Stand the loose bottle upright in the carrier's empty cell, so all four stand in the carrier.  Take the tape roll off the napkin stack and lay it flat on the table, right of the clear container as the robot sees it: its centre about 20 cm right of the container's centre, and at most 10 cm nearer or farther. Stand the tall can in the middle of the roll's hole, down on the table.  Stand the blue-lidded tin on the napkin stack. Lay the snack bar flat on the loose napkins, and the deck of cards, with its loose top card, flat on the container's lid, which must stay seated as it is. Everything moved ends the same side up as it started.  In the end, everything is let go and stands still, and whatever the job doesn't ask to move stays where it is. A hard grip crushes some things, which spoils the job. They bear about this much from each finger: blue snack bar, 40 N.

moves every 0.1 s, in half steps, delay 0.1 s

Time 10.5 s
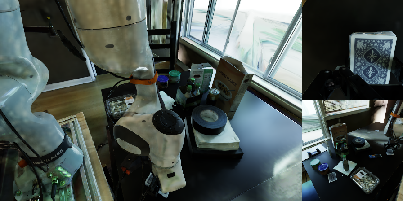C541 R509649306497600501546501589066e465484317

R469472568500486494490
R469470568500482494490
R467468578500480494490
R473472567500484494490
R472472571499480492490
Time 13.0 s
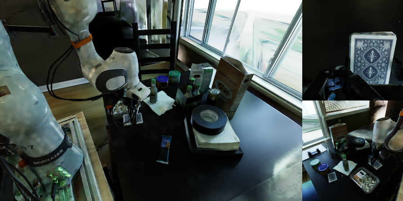C541 R479637374500600499478501598066e438474337

R461478574502482499490
R458478584502482499490
R466482572502486499490
R466484576500488500490
R467484578501488502490
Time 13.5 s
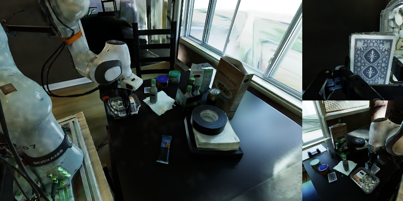C541 R471635386500600500468500595066e435474338

R463486586501490502490
R470490575501492502490
R472502569
R474512560498496501490
R478518554
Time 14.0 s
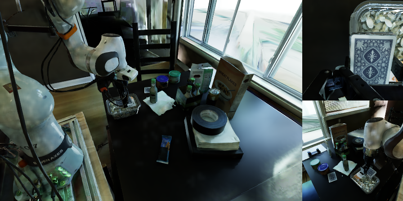C541 R465632398500600501462500593066e433474341

R481520549
R488526535
R493528525
R496528517
R498528516
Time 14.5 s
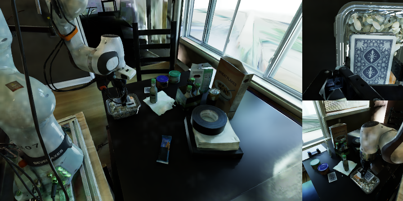C541 R463635403500600499462501592066e434476346

R500526517
R501526519
R501524519
R501518519
R501512519
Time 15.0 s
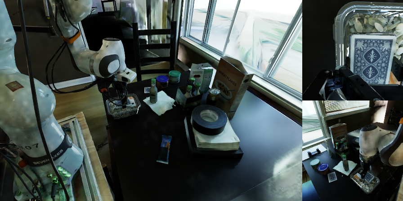C541 R462639403499600498462502592066e436478349

R501508519
R500506517
R499504513
R497504510
R498502505
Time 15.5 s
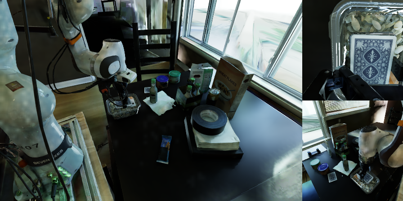C541 R463640404500600499462501592065e436479351

hold
hold
hold
hold
R499500498500500500518
R499500498500500500518
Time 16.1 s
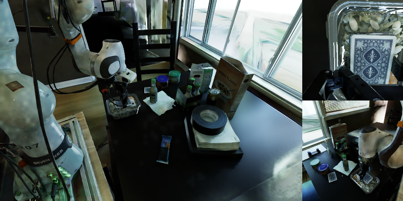C541 R462640405500600499462500592065e436479352

R499500498500500500518
R499500498500500500512
R499476498
R499452498
R508410503500498500500
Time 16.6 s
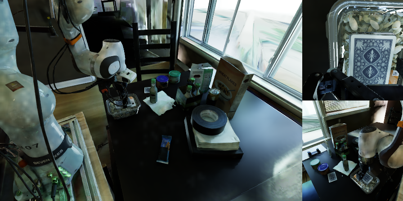C541 R463640405500600500462500592084e436478350

R517374504499496503500
R543356515499498503472
R567354523499498503472
R581384526499502503474
R586418526499502503485
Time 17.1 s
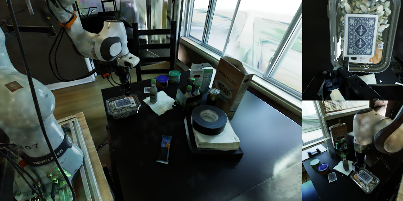C541 R469620411502600501462500592065e431473339

R583446525498502505500
R558472516496502506500
R560484521496502506500
R567490527496502506500
R579490535496502506500
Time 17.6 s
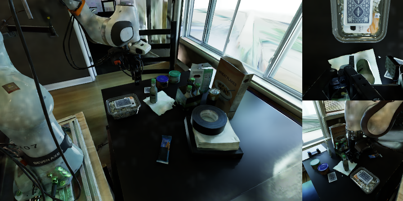C541 R483610416503600502465499594055e431473336

R564494526494502507500
R565496528495502509500
R561500527497500508500
R559500528497500508500
R553500526497500508500
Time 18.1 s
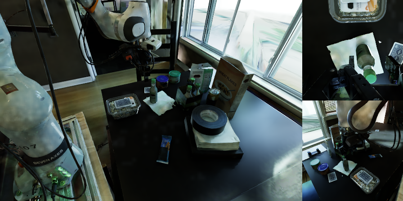C541 R495608422503600501468500595055e436475342

R545500521497498508500
R535504516497498508500
R527508513499498507500
R521510509499498509500
R517510506499498509500
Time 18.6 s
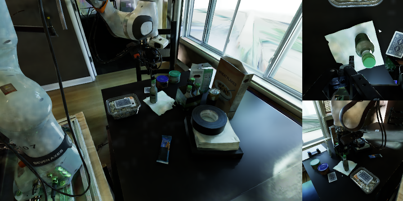C541 R502609426503600500468501595055e440478347

R517510506499498507500
R517510506499498507500
R515508505499498507500
R510506503499498507500
R506502500499496507500
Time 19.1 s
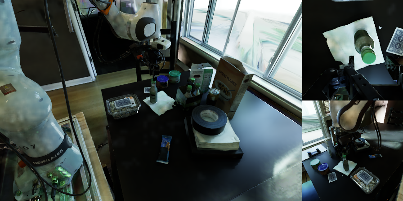C541 R505611427503600500469501595055e442480349

R503500497499496507500
R500498496499496507500
R500498496499498507500
R500498496500498506500
hold
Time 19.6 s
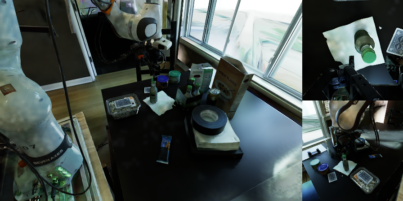C541 R506611427501600500468501595055e443480350

hold
hold
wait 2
R494516502
R493532503
R493548503
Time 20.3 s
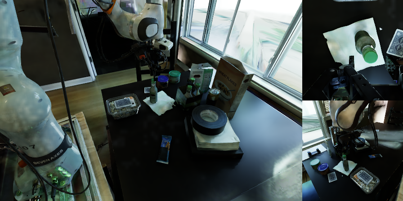C541 R506612427500600500467500595055e444481350

R496560506
R499546509
R501530508
R501512508
R502500510
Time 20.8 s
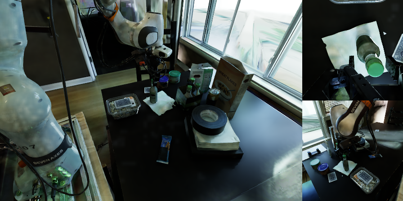C541 R505620426498600498467501595055e446483354

R502498510
R500498506
R499500503502500499460
R497500499500500500460
R497500497500500500460
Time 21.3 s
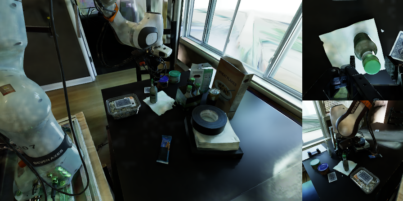C541 R505620428500600500467500594047e446483354

R497500497500500500460
R497500497500500500468
R497500497500500500473
R497478497500500500473
R497456497500500500473
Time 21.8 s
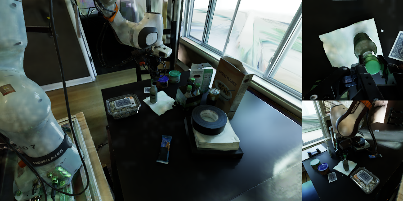C541 R505620428500600500467500594027e446483354

R503414497495496498490
R507376495492494497490
R524348495487492494490
R543336496484492491490
R578352495481496490490
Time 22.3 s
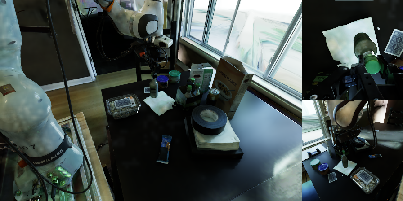C541 R506606429500600499465501594027e443480350

R603374493479498491490
R616412494479502491490
R621444497482504492490
R621468501483504494490
R617484503483504494490
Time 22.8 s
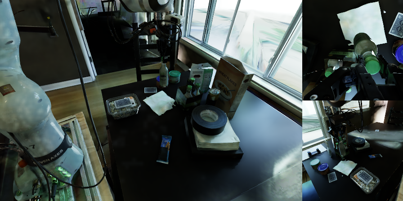C541 R521587429504600493465508593027e444480348

R609488504483502496490
R596490503483502496490
R582488502485502495490
R571486500487502494490
R553484498488500496490
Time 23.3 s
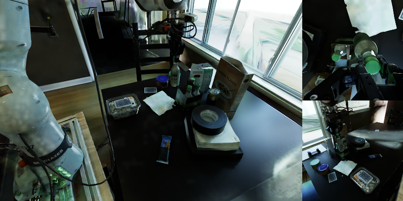C541 R535587430505599488467512594027e451486355

R543486496488500496490
R541490494488500496490
R540494493490500496490
R539496491490500496490
R539496489490500496490
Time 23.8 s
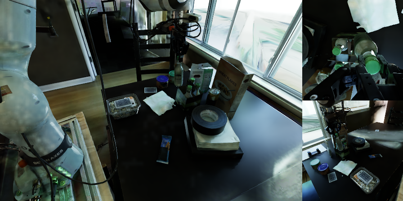C541 R540588431505599487468514594027e454489358

R539496489490500496490
R535492490490500496490
R530488490490500496490
R526486490490498496490
R523484488490498496490
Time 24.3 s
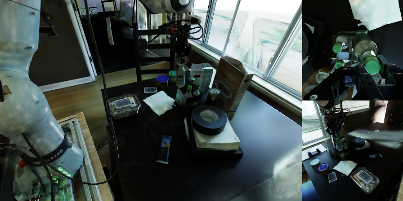C541 R542589431505599486468515594027e456491359

R521484487490500497490
R521484487490500497490
R518486491492500497490
R513492495
R506498498
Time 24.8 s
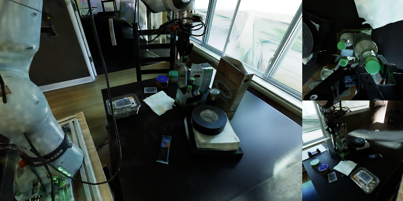C541 R545588430507598483467518593027e456492360

hold
hold
hold
hold
hold
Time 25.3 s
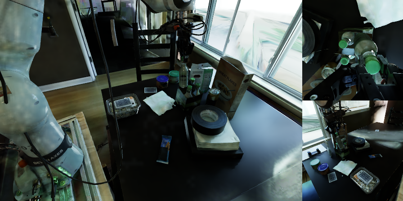C541 R545588429507598482468519593027e457493360

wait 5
R507504501
R517510504500502500490
R524516506
R531524507
R525530509
R518534512
R510528515
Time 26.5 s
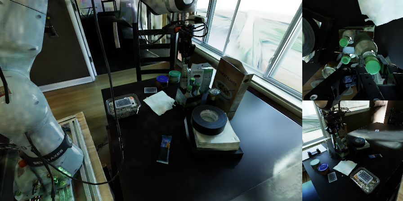C541 R548590429507598481469520593026e458495362

R506520521
R503514525
R500514526
R498518522
R499526518
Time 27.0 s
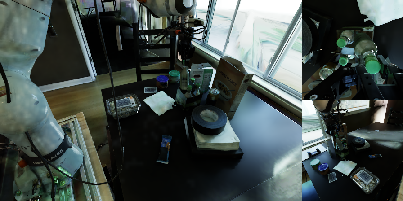C541 R548593431507598480469521593026e459497363

R503528507507502501490
R508528499512502504490
R509530490519502505490
R508532482523500508490
R505538474528498510490
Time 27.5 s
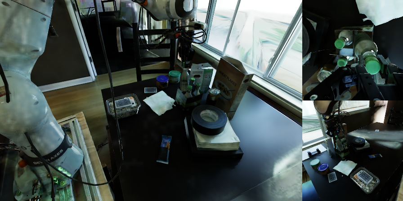C541 R549597430506598482470519594026e460497363

R500540472530498512490
R498546473530498510490
R496554478525498509490
R492560486519496505490
R491562493514496503490
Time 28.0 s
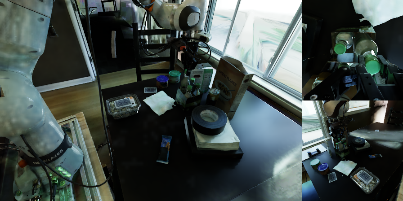C541 R551605426501600494470506595026e463496359

R489558500512496502490
R493550503510498503490
R495542504510498503490
R498536505510498503490
R500530506509498501490
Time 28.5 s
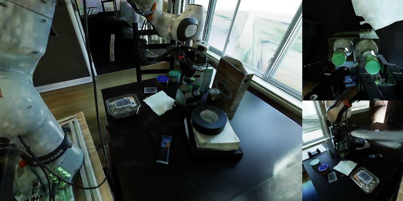C541 R549614424500600496469504595026e464497359

R500528506509498501490
R500528506510498503490
R499528507510498503490
R499528509510498503490
R499522509509498501490
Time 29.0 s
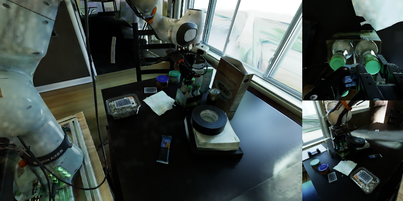C541 R549618424500600496469504595026e465499360

R499516509509500501490
R499510509509500501490
R500506506510500503490
R499506507510500503490
R499506507510500503490
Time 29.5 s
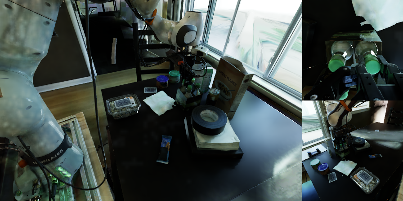C541 R549620424500600496469504595026e466500360

R500506504507498501490
R499504503
hold
hold
hold
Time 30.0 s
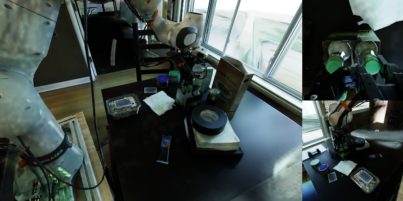C541 R549620425500600500469500595026e466500360

hold
hold
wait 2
R499500498500500500518
R499500498500500500518
R499500498500500500518
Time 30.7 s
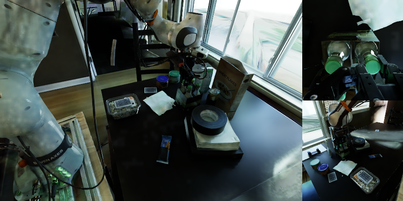C541 R549620425500600500468500595030e466500360

R499500498500500500512
R499476498
R499452498
R497444493498486501500
R491446484496472501500
